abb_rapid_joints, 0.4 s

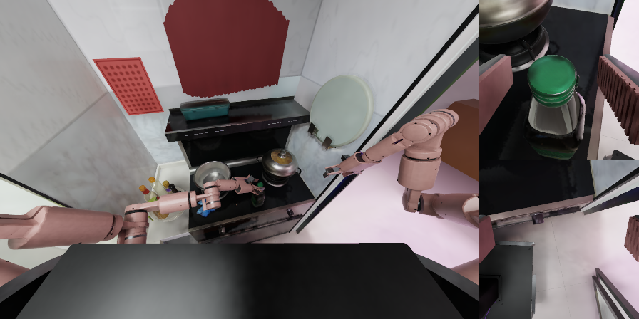R joints -72 54 120 -129 56 136 23, 436 -438 397, 30 0 -95, 4 -100 1, 81. L joints -112 -108 148 -63 8 28 -24, 491 -116 244, 39 -72 -58, -88 -47 -1, 58. Torso joints 352. Base. Camera 59 -1 903, 69 0 -72, 0 -100 0
T_ROB_R: MoveAbsJ [-71.8,53.9,120.3,-129.3,55.7,136.3,23.2], vmax, fine, tool0;
T_ROB_R: g_MoveTo 81.4;
T_ROB_L: MoveAbsJ [-111.9,-108.0,148.1,-63.3,7.7,28.2,-23.8], vmax, fine, tool0;
T_ROB_L: g_MoveTo 57.7;
Set_torso [352.0];
Set_base [0.0,0.0,0.0];

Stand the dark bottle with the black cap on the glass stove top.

T_ROB_L: MoveAbsJ [-111.6,-106.7,148.5,-66.8,7.0,30.4,-23.8], vmax, fine, tool0;
T_ROB_L: g_MoveTo 58.8;
Set_base [-0.2,0.1,0.0];
